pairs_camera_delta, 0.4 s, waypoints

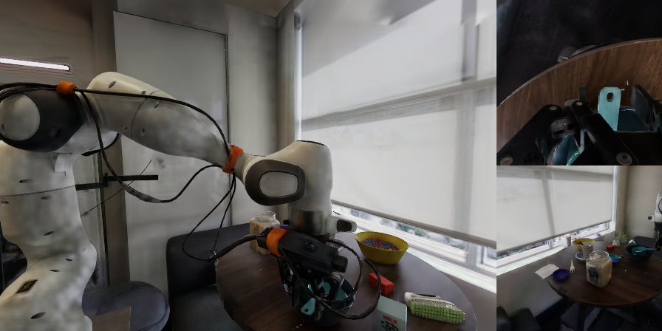R 123 299 445, -1 100 5, -74 -4 67, 48. Camera 411, -1 -100 -6

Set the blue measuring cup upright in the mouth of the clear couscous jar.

position x=+1 y=+15 z=+4 rotation rx=+0.9 ry=+1.1 rz=-1.3 grip=-1
